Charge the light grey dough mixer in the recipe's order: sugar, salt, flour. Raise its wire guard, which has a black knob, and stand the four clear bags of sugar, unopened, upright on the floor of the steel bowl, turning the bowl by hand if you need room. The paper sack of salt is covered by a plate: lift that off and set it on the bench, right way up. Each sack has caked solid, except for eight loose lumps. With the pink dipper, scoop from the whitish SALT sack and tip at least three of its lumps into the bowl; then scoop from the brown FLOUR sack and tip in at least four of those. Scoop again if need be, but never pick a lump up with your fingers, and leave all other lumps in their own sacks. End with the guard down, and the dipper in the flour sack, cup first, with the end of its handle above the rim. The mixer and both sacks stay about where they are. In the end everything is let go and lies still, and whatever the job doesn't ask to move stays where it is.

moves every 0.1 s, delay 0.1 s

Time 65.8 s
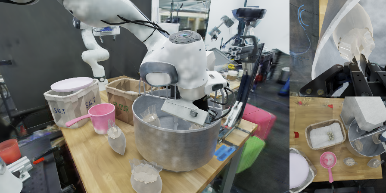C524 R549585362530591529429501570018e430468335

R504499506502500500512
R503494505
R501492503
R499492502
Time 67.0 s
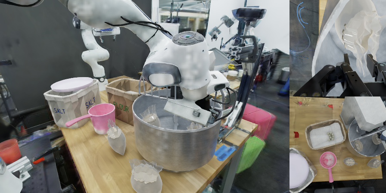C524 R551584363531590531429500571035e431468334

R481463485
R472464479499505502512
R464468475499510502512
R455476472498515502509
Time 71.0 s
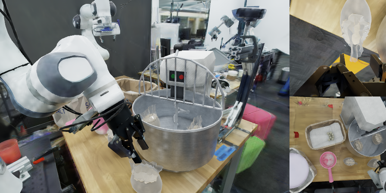C524 R494583324543589483538499592048e390448318

R507503502
R506503502
R505503501
R503502501
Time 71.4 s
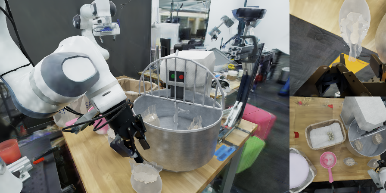C524 R496583324544588484537499593048e391448318

hold
hold
hold
R498498499
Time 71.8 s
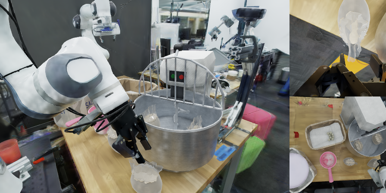C524 R497584325543589484537499593048e393448317

R498498499
R498498499
R498498499
R498498499
R498498499
R498507500
R498516500
R499524500500499500500
R502528501
R505527502
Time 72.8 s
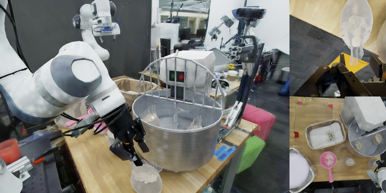C524 R495586324545588482536500593048e395449317

R506525504501499501500
R506522505
R506519505
R505518505
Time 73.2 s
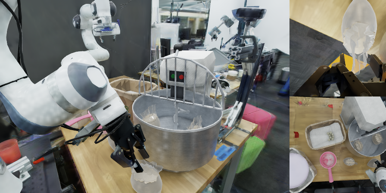C524 R495592323545588482536501593048e401450315

R504517505
R504517505
R503516505
R503513505
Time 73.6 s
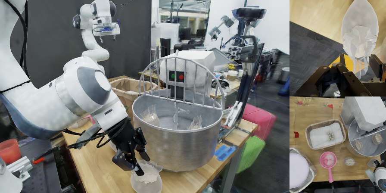C524 R495595323545587482536501593048e404451314

R502510506
R502508506502499501460
R502507505502499501460
R501507505502499501460
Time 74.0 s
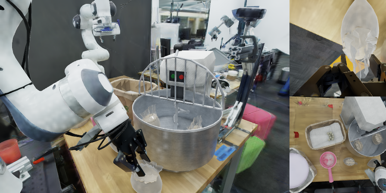C524 R496596323545588482536500593039e406452314

R501507505502499501466
R501506505502499501476
R500505504501499501486
R499505503501499502486
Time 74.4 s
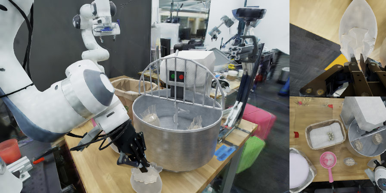C524 R496597324545587483535500594014e407452314

R499505503501500502486
R499505502
R499505502
R498505502
R498505502
R498505502
R498505502
R498505502
R498505502
R498505502
R498505502
R498505502
R498505502
R498505502
R498505502
R498505502
R498505502
R498505502
R498492502
R498480502
R498471502
R497462500
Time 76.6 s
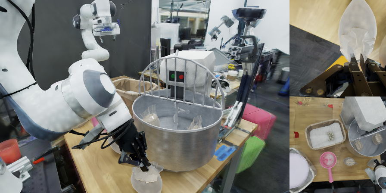C524 R497596325543589484536500593014e407452314

R496453497499498497490
R496446495498498496490
R495443495498498495490
R494442495498498495490
